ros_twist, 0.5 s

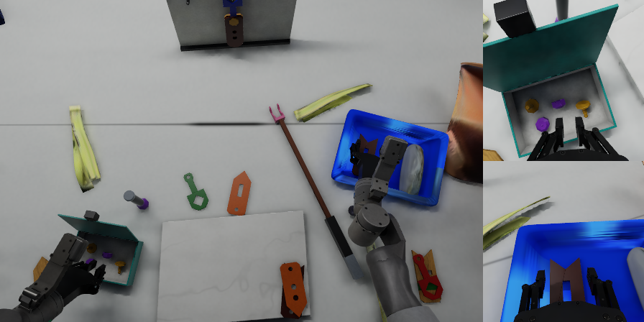R 753 -301 41, 84 -26 -47, -30 -96 0, 56. L 447 352 75, 44 -18 -88, -38 -93 0, 17. Camera 451 8 864, 30 3 -95, 2 -100 -2

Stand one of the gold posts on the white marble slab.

right_twist: {linear: {x: 0.000, y: 0.000, z: 0.000}, angular: {x: 0.00, y: 0.00, z: 0.00}}
right_gripper: {position: 0.056}
left_twist: {linear: {x: -0.023, y: -0.048, z: -0.064}, angular: {x: -0.03, y: -0.12, z: 0.42}}
left_gripper: {position: 0.017}
